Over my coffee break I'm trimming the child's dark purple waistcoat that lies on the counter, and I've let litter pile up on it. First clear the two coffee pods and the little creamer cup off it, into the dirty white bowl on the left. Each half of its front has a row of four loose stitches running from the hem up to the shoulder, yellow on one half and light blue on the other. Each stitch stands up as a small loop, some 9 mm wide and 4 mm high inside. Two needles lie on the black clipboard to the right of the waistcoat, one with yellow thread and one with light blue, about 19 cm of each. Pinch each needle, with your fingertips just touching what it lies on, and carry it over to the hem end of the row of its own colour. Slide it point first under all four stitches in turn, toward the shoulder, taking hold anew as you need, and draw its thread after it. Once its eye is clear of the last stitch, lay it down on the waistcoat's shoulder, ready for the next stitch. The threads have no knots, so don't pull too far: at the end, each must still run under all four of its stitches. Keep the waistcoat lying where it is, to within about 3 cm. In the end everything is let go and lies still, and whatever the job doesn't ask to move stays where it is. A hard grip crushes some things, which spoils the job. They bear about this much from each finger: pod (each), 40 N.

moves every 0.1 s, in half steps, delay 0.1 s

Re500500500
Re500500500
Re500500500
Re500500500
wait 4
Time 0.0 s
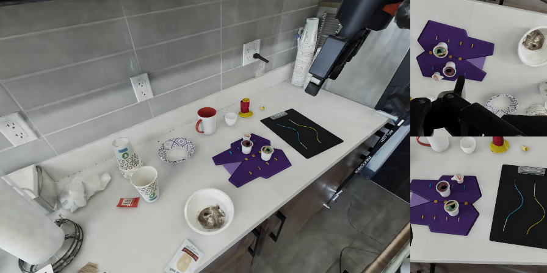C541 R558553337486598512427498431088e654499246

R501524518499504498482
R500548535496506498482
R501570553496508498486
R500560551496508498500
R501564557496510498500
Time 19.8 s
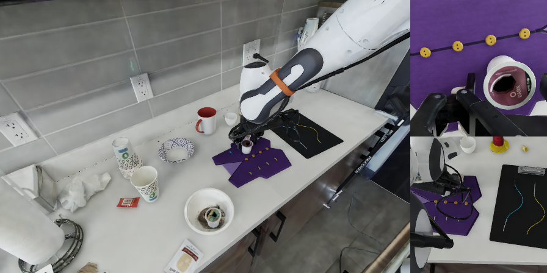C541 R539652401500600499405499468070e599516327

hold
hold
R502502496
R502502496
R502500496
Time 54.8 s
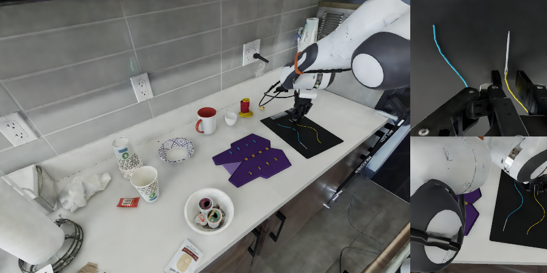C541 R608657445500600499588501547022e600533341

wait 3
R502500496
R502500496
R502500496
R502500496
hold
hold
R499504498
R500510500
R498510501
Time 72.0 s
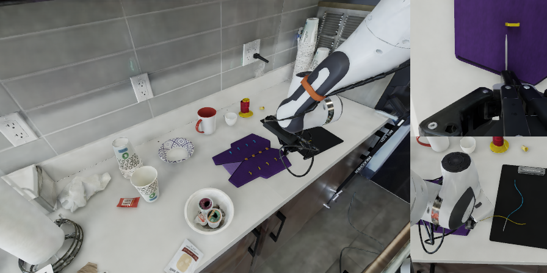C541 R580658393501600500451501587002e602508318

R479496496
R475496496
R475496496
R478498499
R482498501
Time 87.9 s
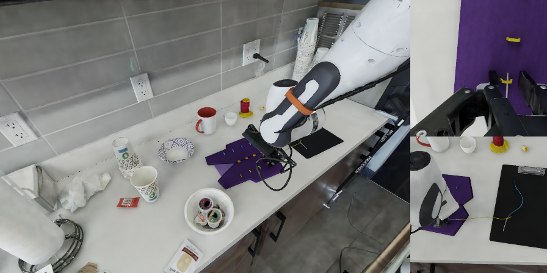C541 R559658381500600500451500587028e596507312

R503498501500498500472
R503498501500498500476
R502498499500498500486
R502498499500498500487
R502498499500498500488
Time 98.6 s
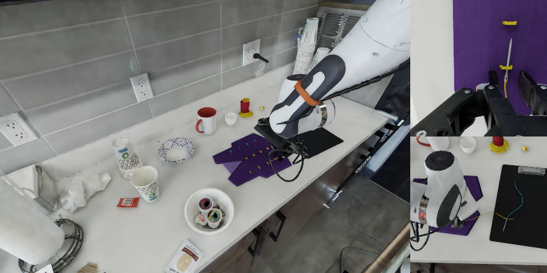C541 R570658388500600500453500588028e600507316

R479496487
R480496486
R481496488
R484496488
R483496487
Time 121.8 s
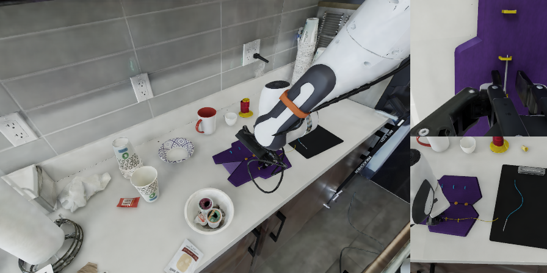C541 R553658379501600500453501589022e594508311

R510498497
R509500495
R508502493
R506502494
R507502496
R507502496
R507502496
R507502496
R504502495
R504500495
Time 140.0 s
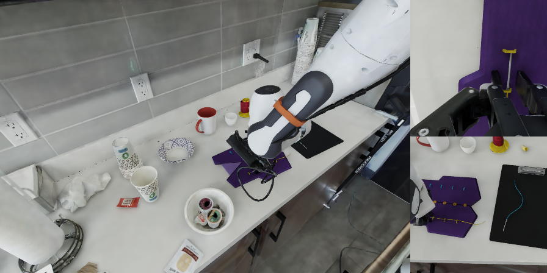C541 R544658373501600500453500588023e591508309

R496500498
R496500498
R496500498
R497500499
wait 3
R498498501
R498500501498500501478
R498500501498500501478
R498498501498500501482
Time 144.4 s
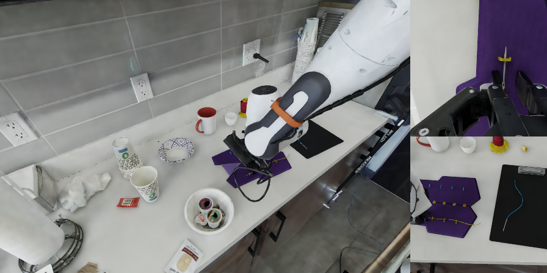C541 R542658372501600500455500589022e590509308

R511500498
R510502497
R510504497
R510504497
R510504497
R508502498
R508502498
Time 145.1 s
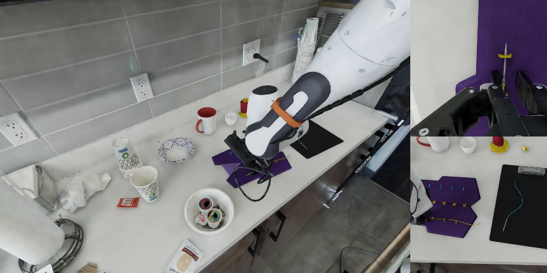C541 R543658373501600500455500589022e590509308

R507500496
R504500495
R503500494
R503500494
R503500494
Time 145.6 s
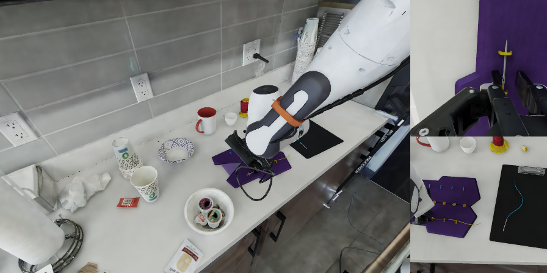C541 R543658373501600500453501589022e591509309

R503500494
R501500495
R500500496
hold
hold
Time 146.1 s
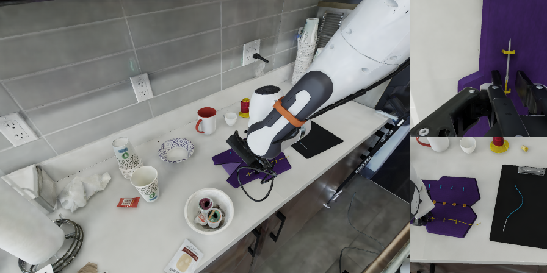C541 R544658372501600500453500589022e591508309

hold
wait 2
R497500499500500500478
R497500499500500500478
R497498499500500500482
R497496499500500500492
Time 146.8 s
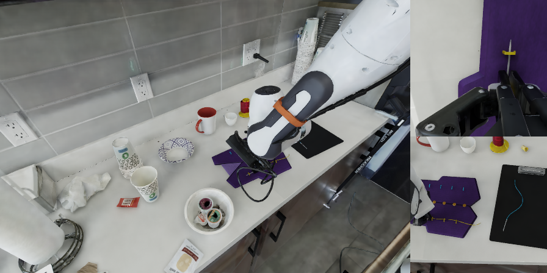C541 R544658372500600500453500588005e591508308

R493496500
R488496495
R485496495
R482496492
R479496491
R480498493
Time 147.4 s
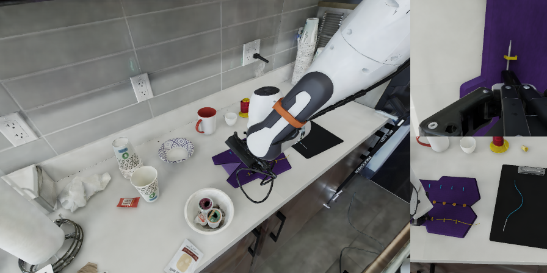C541 R543658371500600500452500588002e591508308

R485498497
R489498502
R491498505500506500499
R491498505500506500499
R491498505
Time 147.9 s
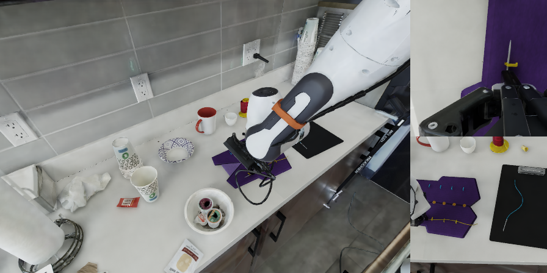C541 R541658370500600500452500588002e591508308

R491498505
R494498506
R496498505
R500500504
hold
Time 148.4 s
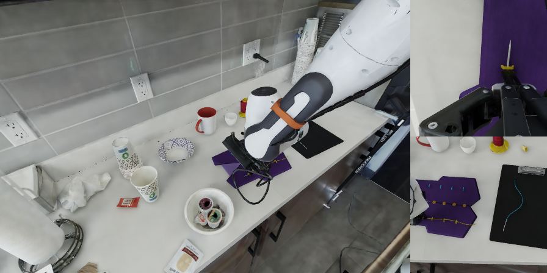C541 R540657370500600500454500589002e591508308

R502502503
R502502503
R502502503
hold
hold
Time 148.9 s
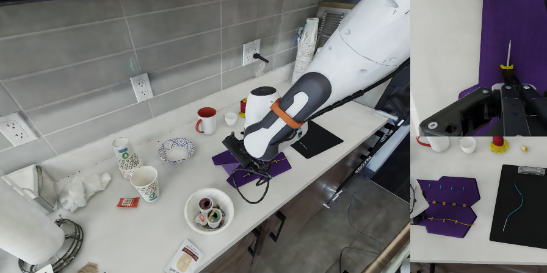C541 R540658370500600500454500589001e590508308

hold
hold
R499500498500500500527
R499500498500500500527
R500498500500500500523
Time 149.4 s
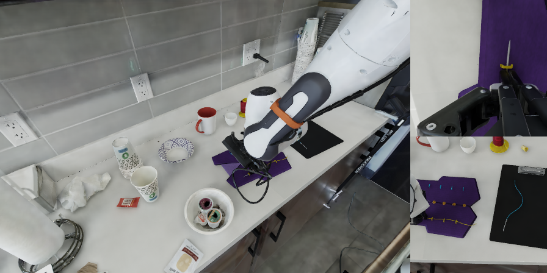C541 R540658370500600500454500589015e590509308

R500496500500500500513
R489496493
R481496488
R475498485
R479498487
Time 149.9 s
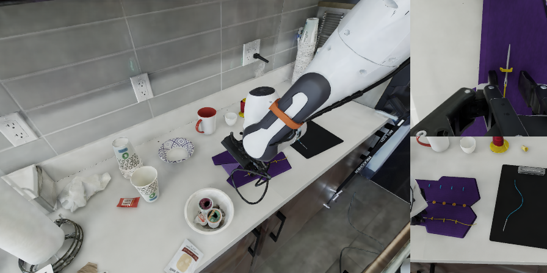C541 R539657370500600500453500589028e590509307

R481500488
R483502491
R483502491
R483504491
R487502494
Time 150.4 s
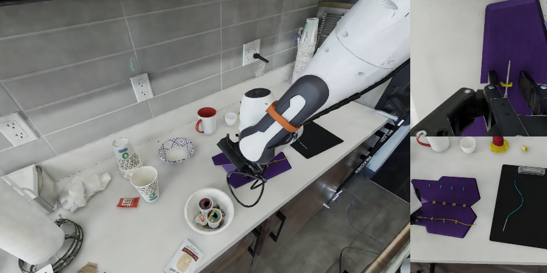C541 R535657367500600500453500588028e589509306

R490504494
R491506496
R495506499
R495504499
R496502498
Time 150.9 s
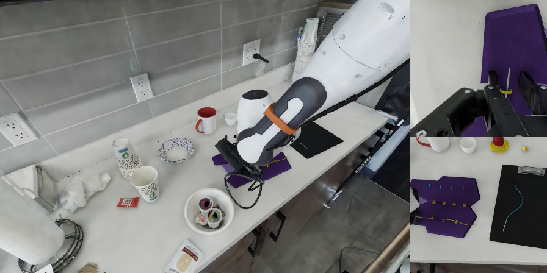C541 R534658367500600500453500588028e588509306

R496502498
R496500498
R496500498
R496500498
R496500498
hold
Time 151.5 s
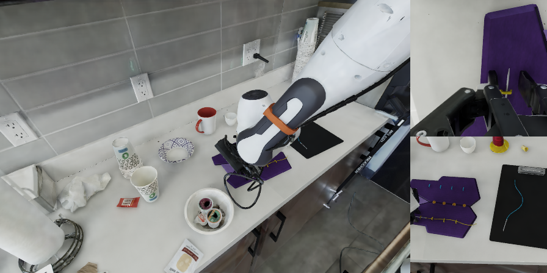C541 R534658367500600500454500589028e588510306

hold
hold
hold
hold
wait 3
R501500502500500500472
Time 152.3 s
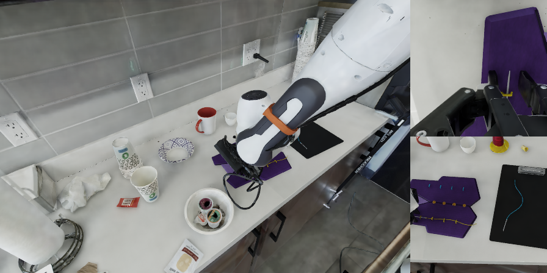C541 R533658366500600500454500589028e588510306

R500500500500500500472
R500498500500500500476
R500496500500498500486
R493496495
R483496491
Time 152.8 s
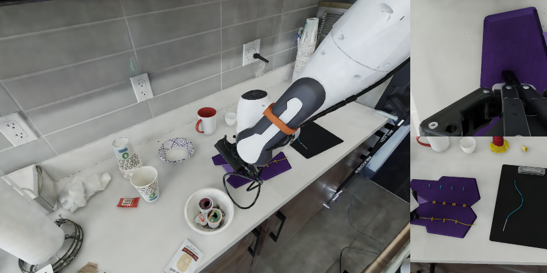C541 R533658366500600500454500589001e588510306

R476498486
R472500484
R479502487
R480502489
R482502489
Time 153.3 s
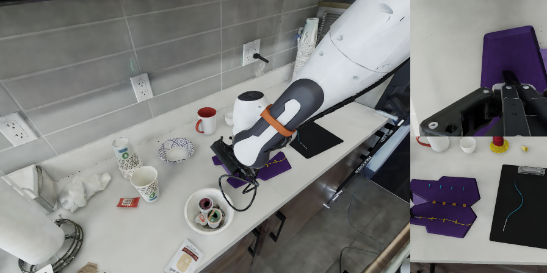C541 R529658364499600499454500589001e587510306

R482500489
R482500489
R482500489
R482500489
R484502493
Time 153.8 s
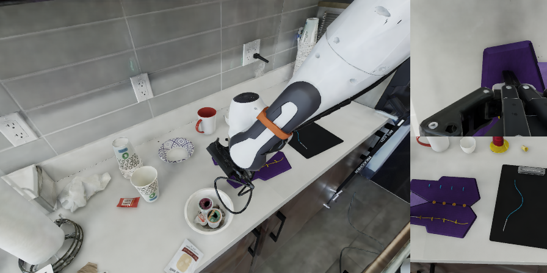C541 R526658363499600499454500589001e586510305

R490502494
R495502496
R499500498
hold
hold
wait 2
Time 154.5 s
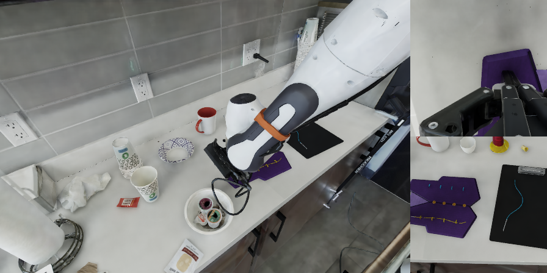C541 R524658362499600499454500589001e585511305

R500500500501500497522
R501502502502500499522
R502502503502500499518
R502502503502500499509
R502500503
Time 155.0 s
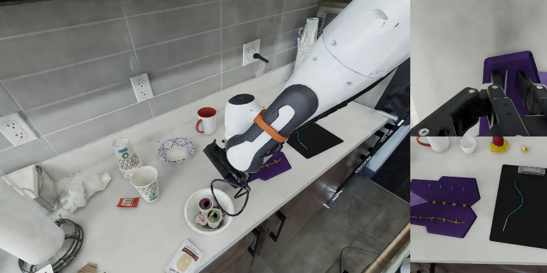C541 R524658361500600499454501589022e585511304

hold
hold
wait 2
R500458500500492500500
R500416500500484500500
R508376502498474501500
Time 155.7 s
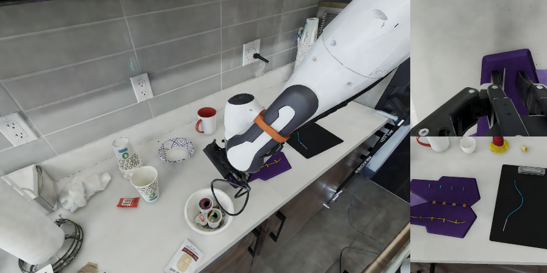C541 R524657362501600501452500588023e585510304

R515350503497468502500
R543372514497462502500
R568406525497458502500
R580446525497460502500
R592476527497460502500
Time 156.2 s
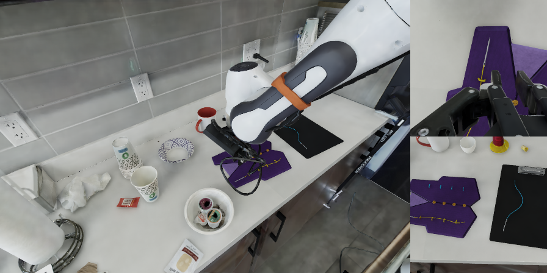C541 R528636369501600501435500576023e596502301

R595490528497458502500
R592492530497458502500
R590490536498458504500
R589488538498458504500
R586488536500458504500
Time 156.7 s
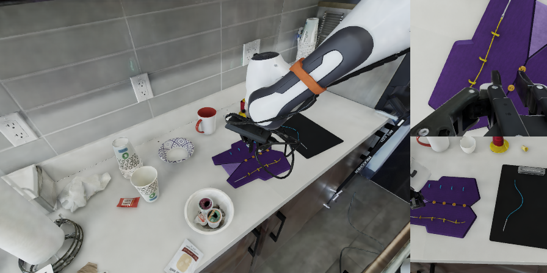C541 R543636376502600500421502562023e602500303

R586488536500458504500
R586490536500456504500
R584490537500458504500
R585490539500458504500
R583490540501458506500
